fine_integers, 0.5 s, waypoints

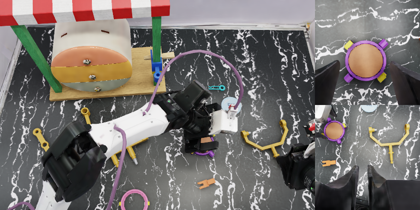R 175 -278 235, 80 18 -57, 21 -98 -1, 16. L 282 -127 62, -7 -69 -72, -99 10 0, 79. Camera -7 10 853, 44 1 -90, 3 -100 0
17547,-27831,23483,-26792,-2746,-13949,1574,28160,-12684,6237,16711,-18503,6685,7853

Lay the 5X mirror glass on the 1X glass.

17532,-27859,23412,-26815,-2745,-13947,1455,28060,-12789,7680,16757,-18447,6552,7797
